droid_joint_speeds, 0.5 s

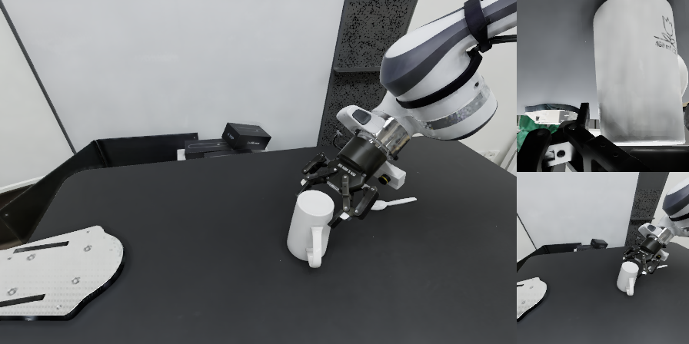R joints -25 53 39 -101 25 130 -122, 575 253 102, -24 72 -65, -95 -31 1, 88. Camera 271 448 463, 76 -21 -61, -25 -97 2

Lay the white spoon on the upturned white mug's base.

[-0.10, -0.10, 0.00, 0.03, -0.02, -0.17, 0.01, 0.00]
